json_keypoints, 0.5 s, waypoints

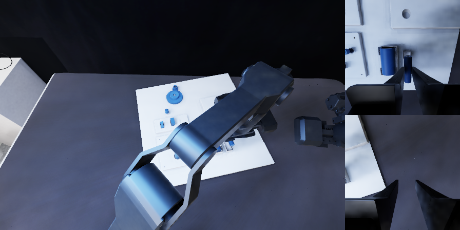R 320 -275 117, 34 -3 -94, -8 -100 0, 29. L 341 -68 66, 8 2 -100, 25 -97 0, 11. Camera 118 70 538, 52 6 -85, 5 -100 -4
{"right": {"points": [278.9, -271.8, 229.8, 321.6, -250.4, 117.0, 317.6, -299.5, 116.9]}, "left": {"points": [330.7, -70.5, 185.9, 344.5, -83.1, 66.3, 336.6, -53.3, 66.3]}}

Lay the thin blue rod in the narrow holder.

{"right": {"points": [279.0, -271.8, 229.8, 321.7, -250.4, 117.0, 317.7, -299.5, 117.0]}, "left": {"points": [330.8, -71.4, 176.1, 343.7, -81.4, 56.6, 337.5, -56.9, 56.5]}}
